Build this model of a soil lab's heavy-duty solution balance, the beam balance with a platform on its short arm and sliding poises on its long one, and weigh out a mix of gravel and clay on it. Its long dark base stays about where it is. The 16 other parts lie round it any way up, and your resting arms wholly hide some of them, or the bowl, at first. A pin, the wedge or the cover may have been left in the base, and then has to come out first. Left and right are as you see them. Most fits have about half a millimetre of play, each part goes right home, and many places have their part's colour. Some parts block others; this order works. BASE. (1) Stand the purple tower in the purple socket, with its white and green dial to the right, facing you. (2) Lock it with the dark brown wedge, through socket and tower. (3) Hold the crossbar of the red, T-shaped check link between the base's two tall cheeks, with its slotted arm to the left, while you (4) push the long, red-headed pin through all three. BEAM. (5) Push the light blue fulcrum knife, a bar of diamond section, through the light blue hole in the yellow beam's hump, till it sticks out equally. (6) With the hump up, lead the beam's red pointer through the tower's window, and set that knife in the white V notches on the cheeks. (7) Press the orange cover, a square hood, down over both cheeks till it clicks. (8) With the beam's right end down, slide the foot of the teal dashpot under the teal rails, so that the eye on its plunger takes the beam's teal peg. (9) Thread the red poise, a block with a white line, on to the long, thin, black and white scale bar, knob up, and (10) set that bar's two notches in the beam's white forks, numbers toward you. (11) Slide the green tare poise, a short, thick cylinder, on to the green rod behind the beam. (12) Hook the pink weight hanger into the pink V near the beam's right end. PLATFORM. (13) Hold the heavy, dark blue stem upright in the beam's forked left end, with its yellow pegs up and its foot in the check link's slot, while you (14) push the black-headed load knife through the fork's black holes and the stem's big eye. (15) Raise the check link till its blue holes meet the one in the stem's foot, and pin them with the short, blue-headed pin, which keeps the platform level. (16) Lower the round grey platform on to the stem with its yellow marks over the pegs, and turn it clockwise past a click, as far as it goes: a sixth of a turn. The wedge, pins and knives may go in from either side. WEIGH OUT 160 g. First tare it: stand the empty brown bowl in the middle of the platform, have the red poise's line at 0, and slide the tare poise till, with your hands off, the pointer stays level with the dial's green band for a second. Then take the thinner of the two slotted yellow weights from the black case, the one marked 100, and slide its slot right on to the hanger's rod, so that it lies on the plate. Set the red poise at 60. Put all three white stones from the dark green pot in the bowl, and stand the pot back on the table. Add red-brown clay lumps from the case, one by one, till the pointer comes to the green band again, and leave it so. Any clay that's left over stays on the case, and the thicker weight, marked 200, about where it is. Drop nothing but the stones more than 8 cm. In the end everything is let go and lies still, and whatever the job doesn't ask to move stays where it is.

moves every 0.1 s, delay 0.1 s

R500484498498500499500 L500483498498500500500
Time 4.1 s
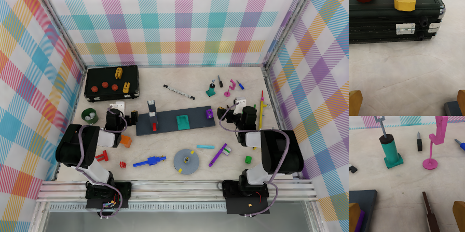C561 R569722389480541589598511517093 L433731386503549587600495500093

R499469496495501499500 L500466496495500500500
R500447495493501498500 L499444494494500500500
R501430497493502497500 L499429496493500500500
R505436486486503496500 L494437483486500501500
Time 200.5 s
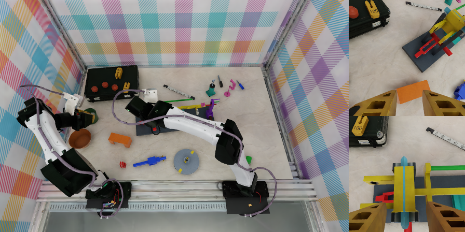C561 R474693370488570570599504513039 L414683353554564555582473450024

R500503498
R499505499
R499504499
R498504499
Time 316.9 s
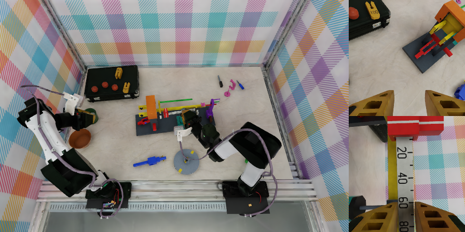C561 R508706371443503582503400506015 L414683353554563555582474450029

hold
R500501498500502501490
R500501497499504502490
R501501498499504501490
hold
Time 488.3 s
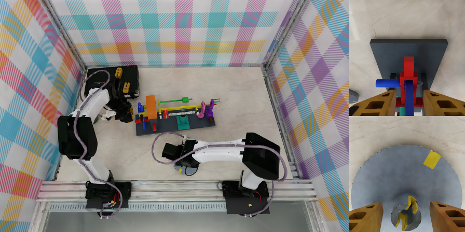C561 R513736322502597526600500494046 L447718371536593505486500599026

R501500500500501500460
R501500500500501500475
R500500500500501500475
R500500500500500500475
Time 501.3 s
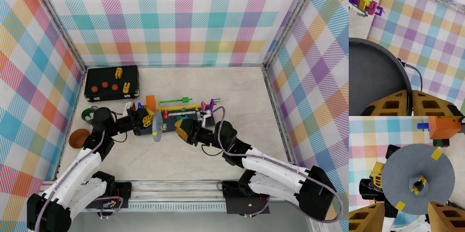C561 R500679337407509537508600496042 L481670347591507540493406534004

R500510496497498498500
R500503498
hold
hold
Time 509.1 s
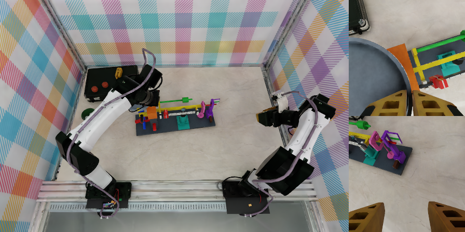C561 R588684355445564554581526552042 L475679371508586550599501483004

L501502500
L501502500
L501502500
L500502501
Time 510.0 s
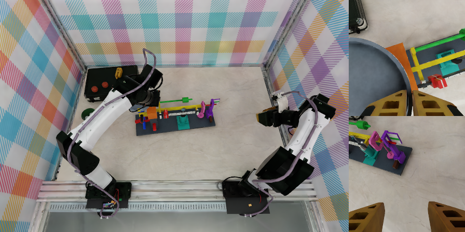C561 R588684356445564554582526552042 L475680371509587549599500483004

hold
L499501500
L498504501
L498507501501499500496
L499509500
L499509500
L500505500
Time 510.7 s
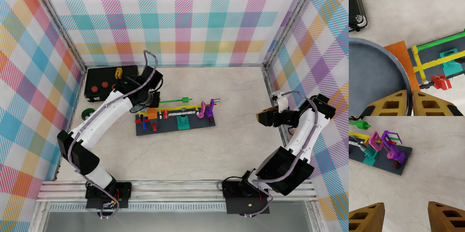C561 R588684356445564554582526552042 L475683371507587548599501483004

L500504500
L499503500503499498496
L499502500503499498496
L499501499503499498496
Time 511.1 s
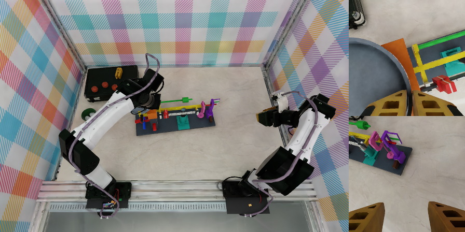C561 R588684356445564554582526552042 L475687371507588547599501483004

L499498499503499498496
L499500499503499498496
L498502499503499498496
L498502499
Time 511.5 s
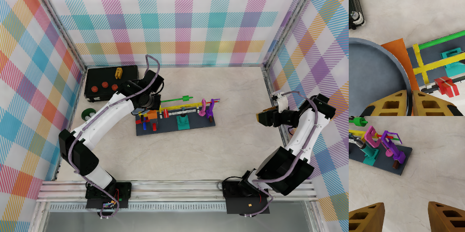C561 R588684356445564554582526552042 L475688372508587548599501483004

L499502499
L499502499
L499502499
L499502499
L499502499
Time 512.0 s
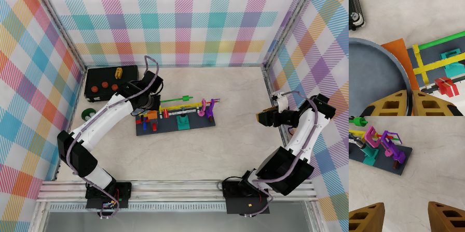C561 R588684356445564554582526552042 L475688371508586549599500483004

L499502499
L499502500
L499502500
L499502500
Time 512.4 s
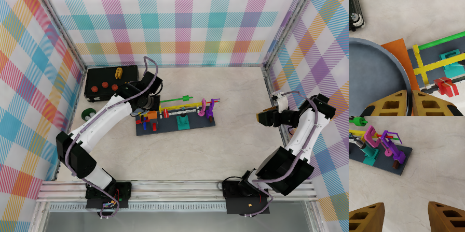C561 R588684356445564554582526552042 L475688371509586550599499483004

L499502500
L499502500
L499502500
L499502497499504501496
L499502495499508501496
L499502493499513501496
L498502491499517501496
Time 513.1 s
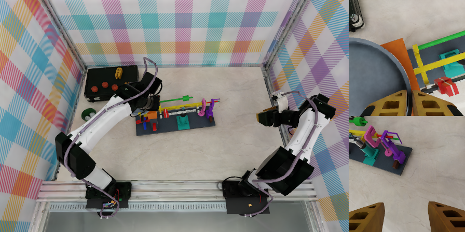C561 R588684356445564554582526552042 L475688371510585551598500481004

L498502490498519501496
L498502489498521501496
L497502489498522502496
L497502489498522502496
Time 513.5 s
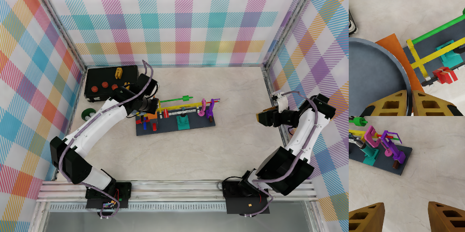C561 R588684356445564554582526552042 L474688368519585549593500464004

L496502489498522502496
L496502489498522502496
L495502489499522501496
L495502489499522501496
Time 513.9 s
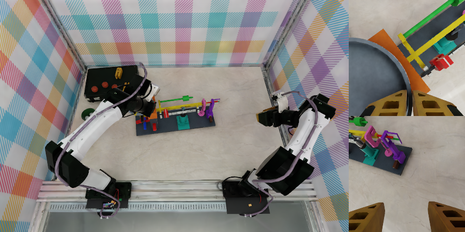C561 R588684356445564554582526552042 L473688366526585545586500450004

L495502490499522502496
L495502490499522502496
L494502490499523502496
L493502490499523502496
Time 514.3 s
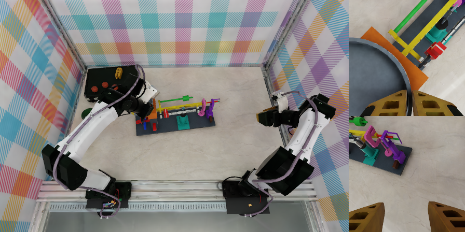C561 R588684356445564554582526552042 L472688364534586539576500435004

L493502490499523502496
L493502490500523502496
L492502491500523502496
L492502491500523502496
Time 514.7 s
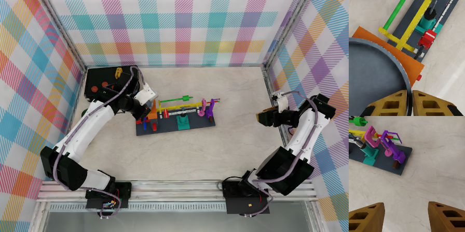C561 R588684356445564554582526552042 L470688361541586532562500422004

L492502492499522502496
L492501492499522502496
L491501493499522502496
L491501493499522502496
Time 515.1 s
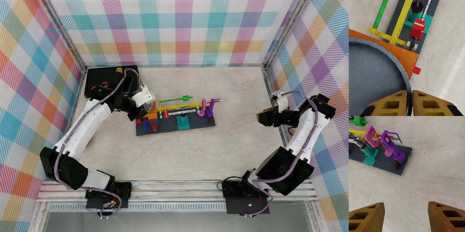C561 R588684356445564554582526552042 L468688360546585525546501411004

L493501495499517502496
L496501496498511502496
L497501498498507501496
L498500498498505501496
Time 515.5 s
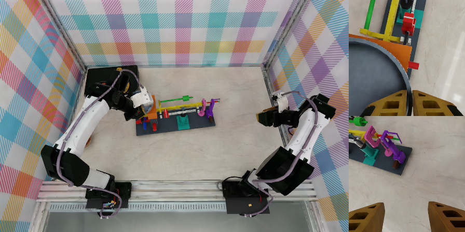C561 R588684356445564554582526552042 L466688359548586519534502406004

L498500499498504501496
L499500499498503501496
hold
hold
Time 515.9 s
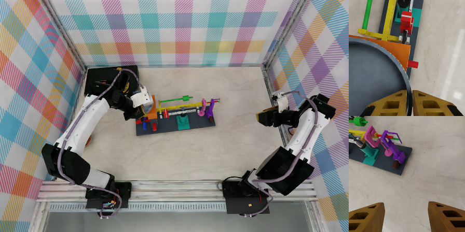C561 R588684356445564554582526552042 L466688359548586517532501405004

hold
hold
hold
hold
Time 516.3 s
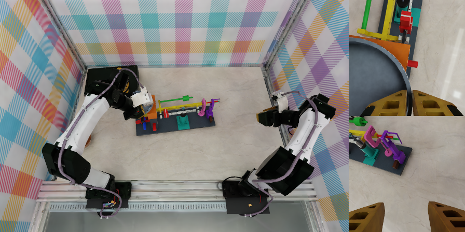C561 R588684356445564554582526552042 L466688359548586516531501405004

L500501499499500500516
L501501500499500500516
L499496499499500500513
L496490497
L494487497
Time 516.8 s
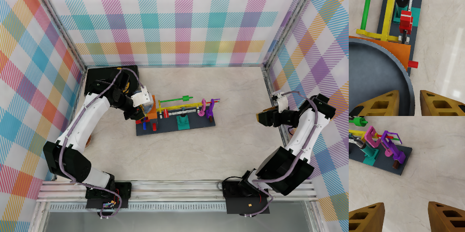C561 R588684356445564554582526552042 L466689359548586515530500405019

L494484496
L492479494
L491476492
L487475490501499499505
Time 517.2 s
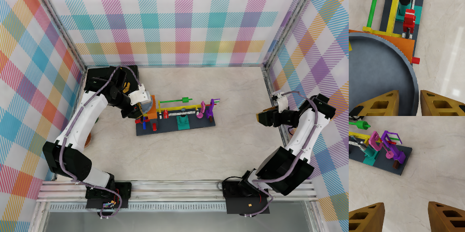C561 R588684356445564554582526552042 L463685360547587516531501405019

L485476487501499500505
L483482485502498500500
L482485484503497500500
L481487483505496501500
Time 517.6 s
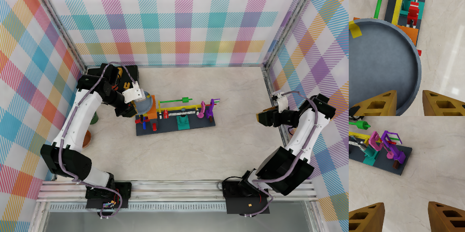C561 R588684356445564554582526552042 L458682359545588517534500406024

L481489481506496501500
L481494480505496502500
L480497482504495502500
L478500483504495502500
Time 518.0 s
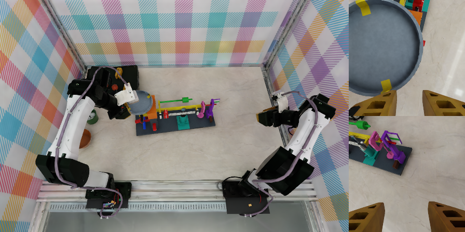C561 R588684356445564554582526552042 L451681356542588522538505408024

L476502483505494503500
L472506482506493504500
L468510481507493505500
L471509486508494505500
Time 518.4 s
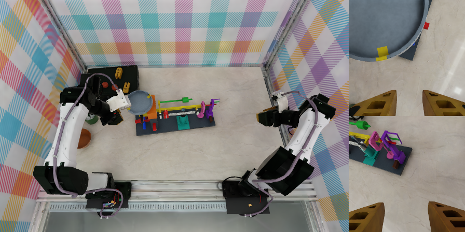C561 R588684356445564554582526552042 L442685351537590525545506411024

L471510489509494505500
L470511492510494506500
L466514491510493506500
L478506495509496505500
